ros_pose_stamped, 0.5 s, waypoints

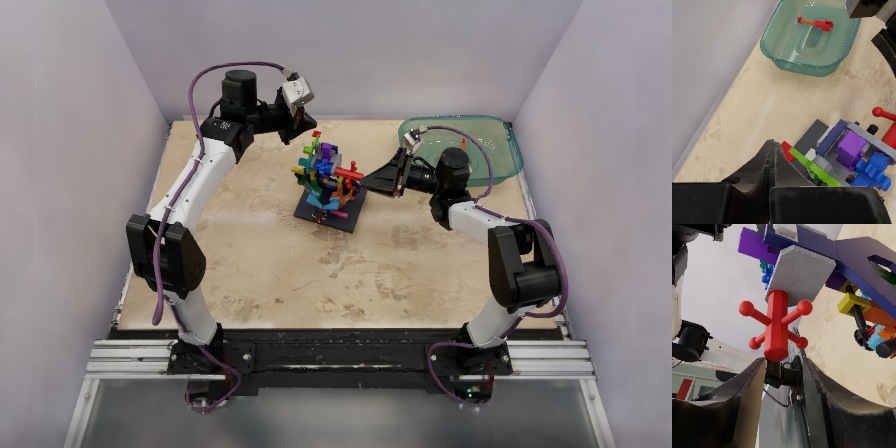R 356 -59 236, 29 96 -1, 34 -11 -93, 33. L 468 65 308, 45 -85 -29, -89 -41 -19, 0. Camera -155 12 954, 48 0 -87, 0 -100 0
right_pose: {position: {x: 0.3559, y: -0.0595, z: 0.2363}, orientation: {x: -0.709, y: -0.024, z: -0.227, w: 0.667}}
right_gripper: {position: 0.0332}
left_pose: {position: {x: 0.4680, y: 0.0650, z: 0.3075}, orientation: {x: 0.644, y: -0.480, z: 0.537, w: 0.255}}
left_gripper: {position: 0.0000}

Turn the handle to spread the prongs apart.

right_pose: {position: {x: 0.3669, y: -0.0438, z: 0.2438}, orientation: {x: -0.707, y: -0.022, z: -0.240, w: 0.665}}
right_gripper: {position: 0.0339}
left_pose: {position: {x: 0.4674, y: 0.0654, z: 0.3081}, orientation: {x: 0.648, y: -0.476, z: 0.537, w: 0.254}}
